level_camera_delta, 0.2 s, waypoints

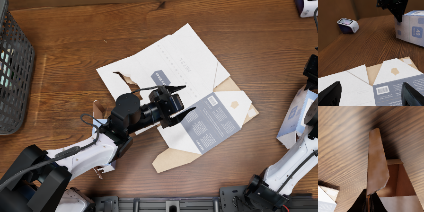R 393 767 318, -14 98 -16, 83 3 -56, 2. L 26 700 266, 87 19 45, 40 24 -88, 60. Camera 870, -7 94 33, 100 7 0

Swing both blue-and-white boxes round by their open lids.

R501500500501501499498 L500500501499501501499
